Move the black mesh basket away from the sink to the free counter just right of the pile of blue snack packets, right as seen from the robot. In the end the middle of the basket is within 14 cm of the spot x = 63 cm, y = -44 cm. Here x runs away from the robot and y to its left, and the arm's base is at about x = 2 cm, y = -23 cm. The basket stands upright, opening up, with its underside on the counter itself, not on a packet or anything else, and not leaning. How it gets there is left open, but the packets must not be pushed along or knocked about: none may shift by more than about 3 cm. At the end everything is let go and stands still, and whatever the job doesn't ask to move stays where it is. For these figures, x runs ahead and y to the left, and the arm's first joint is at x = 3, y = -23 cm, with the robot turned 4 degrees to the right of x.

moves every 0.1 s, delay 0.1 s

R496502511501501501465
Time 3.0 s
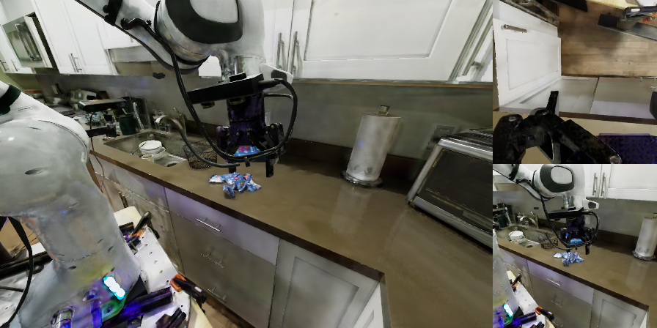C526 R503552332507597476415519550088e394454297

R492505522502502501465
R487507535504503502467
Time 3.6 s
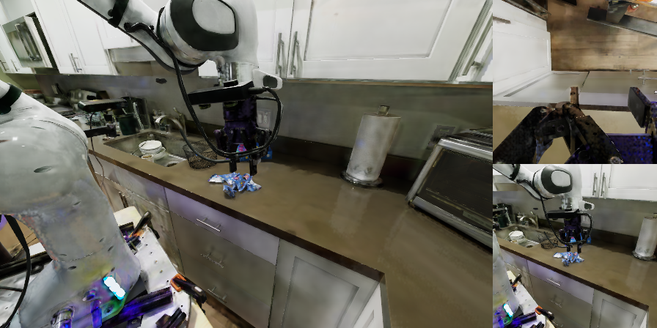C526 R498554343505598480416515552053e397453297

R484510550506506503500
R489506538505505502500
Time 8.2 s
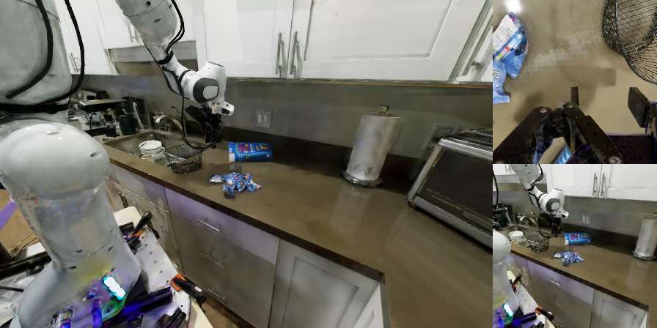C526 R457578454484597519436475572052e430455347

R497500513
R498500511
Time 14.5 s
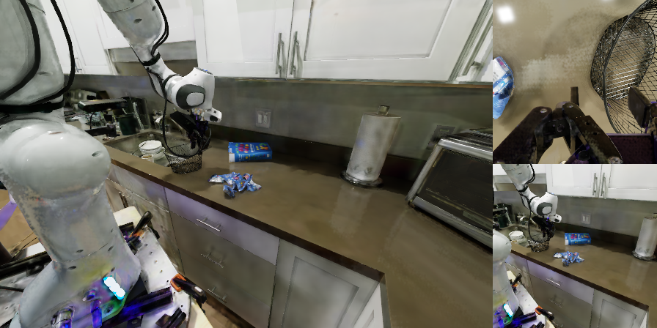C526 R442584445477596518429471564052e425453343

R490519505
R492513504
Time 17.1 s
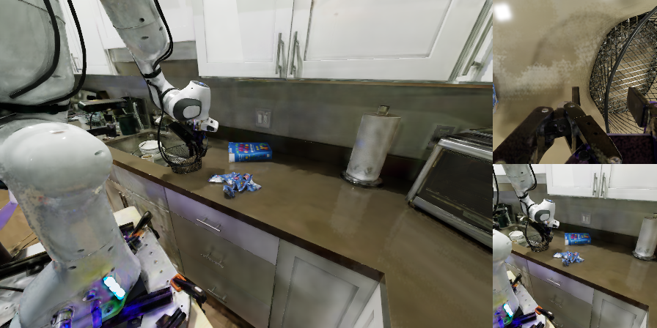C526 R438593448478596519428471563034e427456350

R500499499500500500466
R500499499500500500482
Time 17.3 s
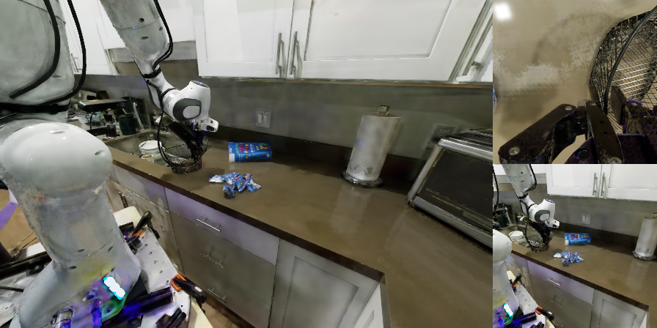C526 R438593448478596519428471563014e427456350

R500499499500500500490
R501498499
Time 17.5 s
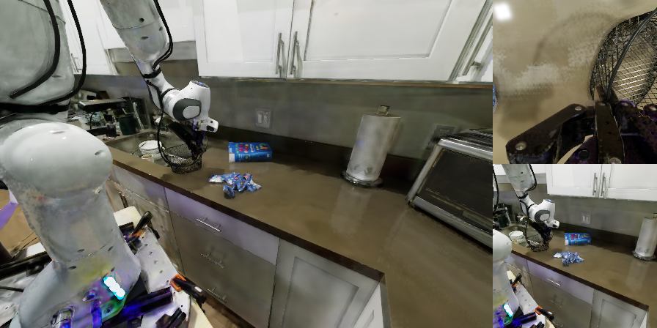C526 R438593448478596519428471563004e427456350

R501498499
R501498499
R501498499
R501498499
R501498499
R501498499
R500493499
R500488499
R500476499
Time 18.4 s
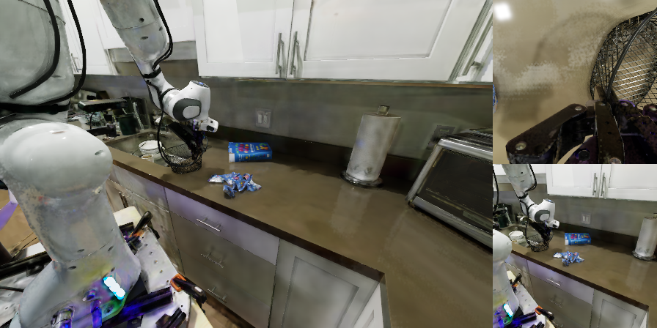C526 R438593448478596519428471563004e427456349

R500465499
R500453498
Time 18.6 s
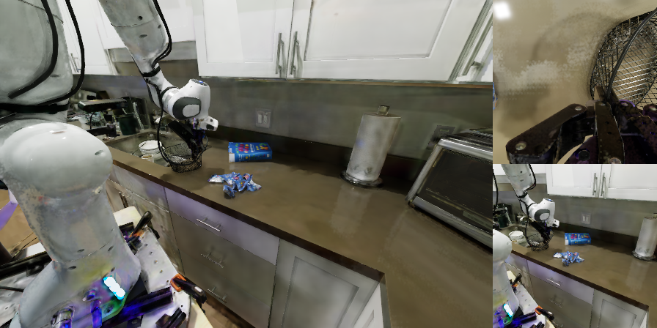C526 R437590448478595520428470562004e426455347

R502445498
R503448498
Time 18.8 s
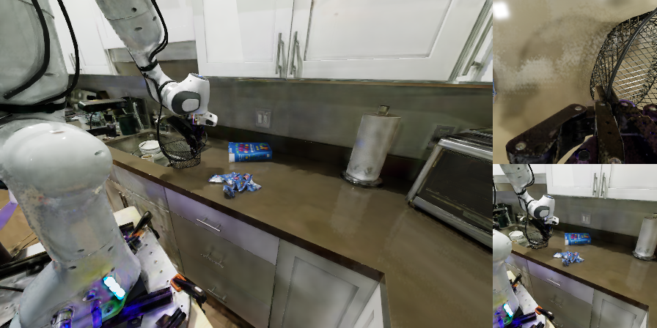C526 R437585448477595520427469562004e425454344

R504454499
R505471499498502499496
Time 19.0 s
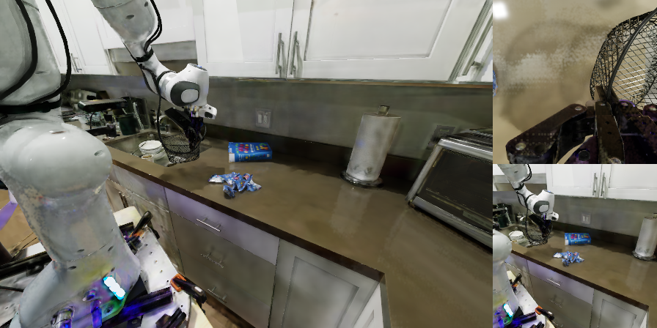C526 R436577448477595521427469561004e423452339

R505485500498502499496
R506495501497502499496
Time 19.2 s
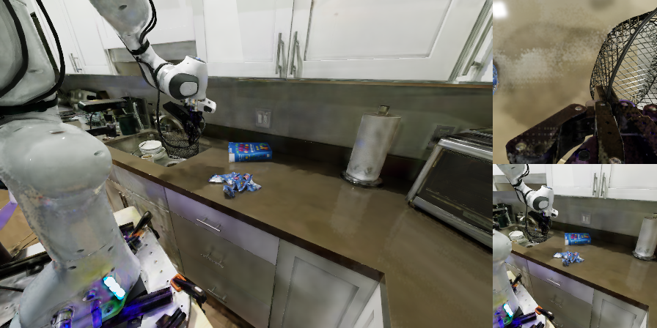C526 R436573447477595521427468561004e421451336

R506499501497502499496
R506500501497502499496
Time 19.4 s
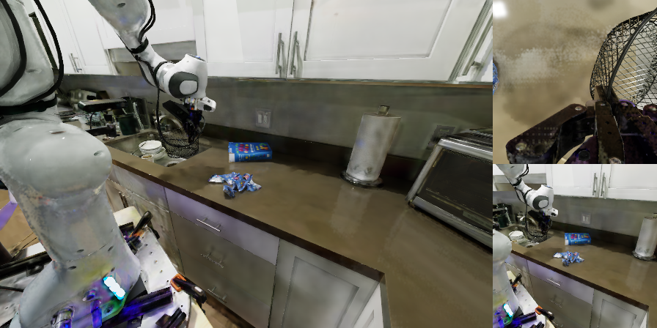C526 R436572447477595521428469561004e421451336

R506499502497502499496
R505499503
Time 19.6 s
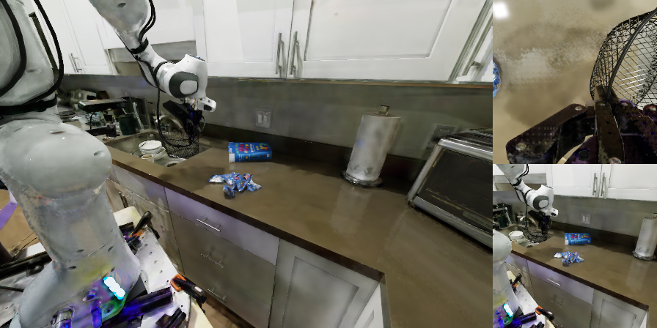C526 R437572447477595520428470562004e421451336

R503499504
R501500504
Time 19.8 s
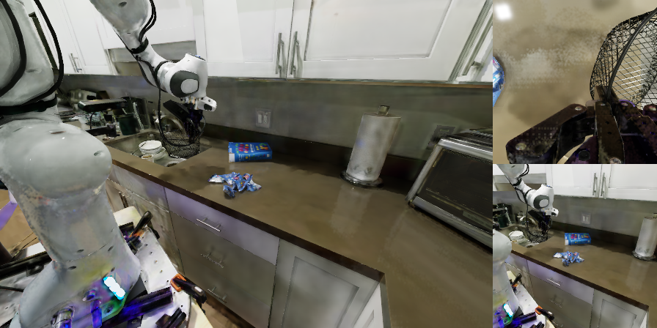C526 R438572447478596519428471563004e421451335

R500501504
R500503503
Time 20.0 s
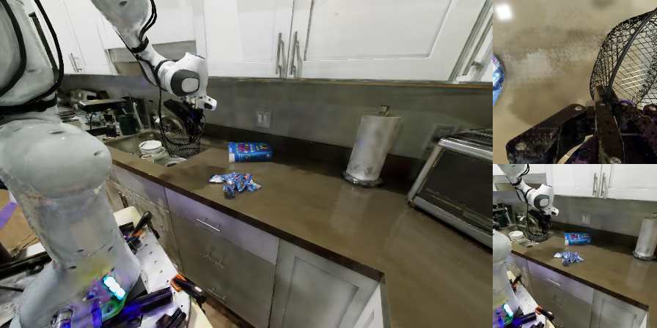C526 R438571447478596519428471563004e421451336

R500503502
R500503502
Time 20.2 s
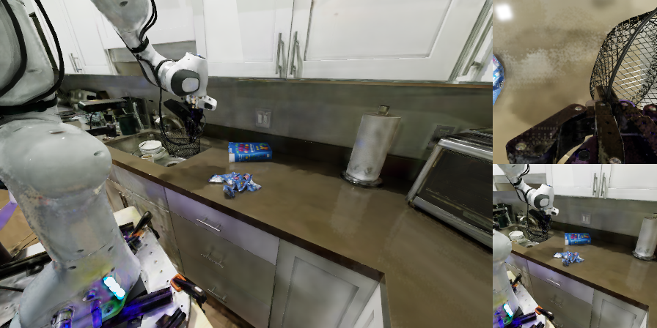C526 R438571447478596519428471563004e421451336

R500502501
hold
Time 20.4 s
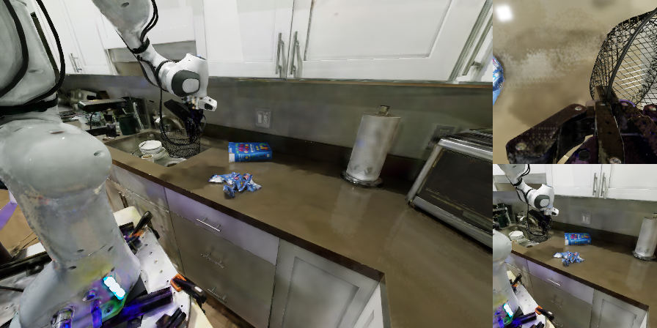C526 R438572447478596519429471564004e422451336

hold
hold
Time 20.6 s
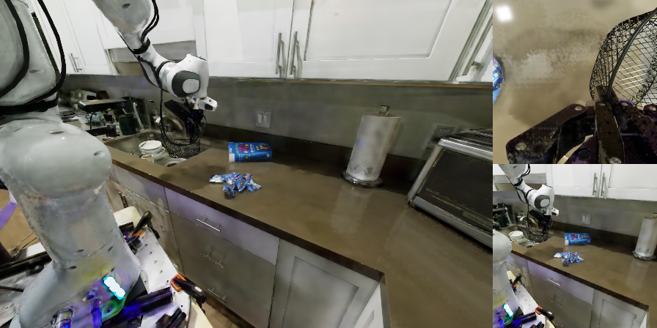C526 R438572448478596519429471564004e422451337

hold
R511499494
R522499489
R535499483
R542499477
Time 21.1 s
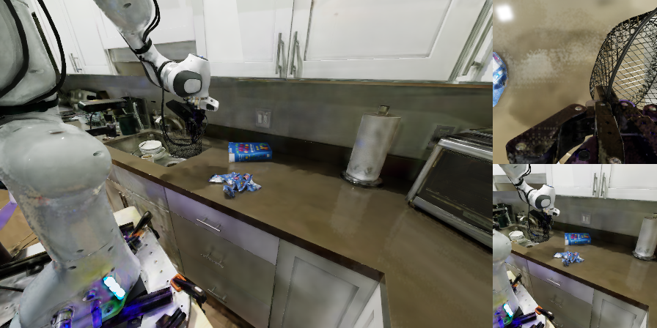C526 R441572447478596519429471565004e422451337

R544499474
R543498473
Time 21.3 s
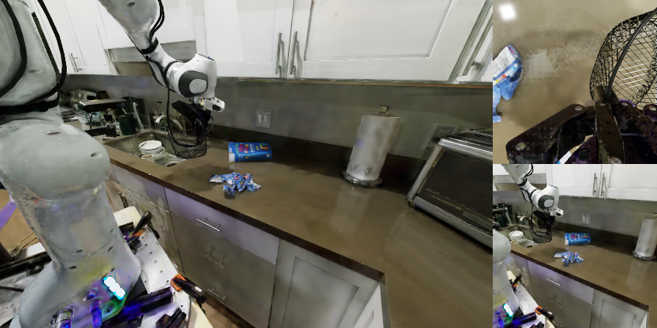C526 R450572443478596519430471565004e424451336

R541497473
R539496474
